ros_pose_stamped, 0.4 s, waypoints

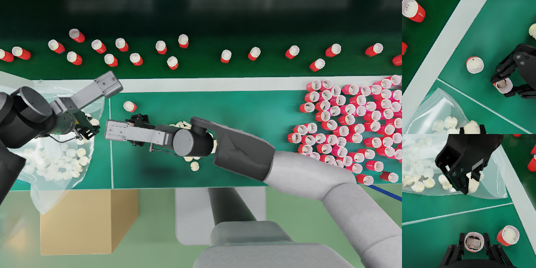R 302 318 40, 16 73 -66, 98 -21 0, 29. L 313 409 75, -1 1 -100, -82 -58 0, 24. Camera 281 117 731, 0 -1 -100, -1 -100 1
right_pose: {position: {x: 0.3021, y: 0.3178, z: 0.0400}, orientation: {x: -0.709, y: -0.573, z: -0.322, w: 0.257}}
right_gripper: {position: 0.0289}
left_pose: {position: {x: 0.3126, y: 0.4091, z: 0.0745}, orientation: {x: -0.887, y: 0.461, z: 0.005, w: 0.001}}
left_gripper: {position: 0.0240}

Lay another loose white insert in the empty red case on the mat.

right_pose: {position: {x: 0.2991, y: 0.3176, z: 0.0349}, orientation: {x: -0.710, y: -0.573, z: -0.319, w: 0.258}}
right_gripper: {position: 0.0174}
left_pose: {position: {x: 0.3127, y: 0.4089, z: 0.0746}, orientation: {x: -0.887, y: 0.461, z: 0.004, w: 0.001}}
left_gripper: {position: 0.0175}
